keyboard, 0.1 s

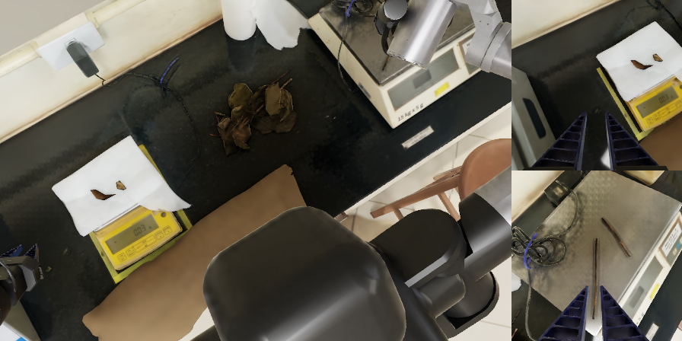R 307 838 520, 19 82 54, 95 0 -33, 18. L -424 839 69, -4 79 61, 100 0 8, 27. Camera 1014, 0 97 25, 100 0 0

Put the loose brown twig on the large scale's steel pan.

esc
